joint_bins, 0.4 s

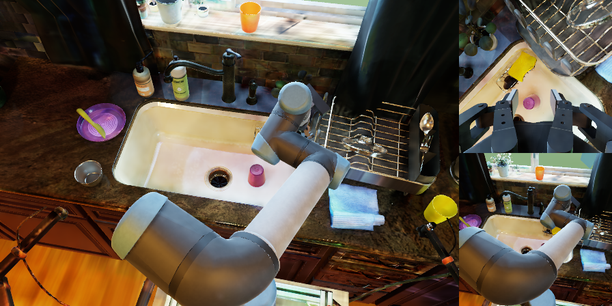R joints -206 -104 124 -135 -86 22, 481 -66 242, 41 -13 -90, -69 -69 -21, 42. Camera -204 27 1118, 54 9 -84, 17 -99 0

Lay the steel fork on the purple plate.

70 143 122 117 166 34 125
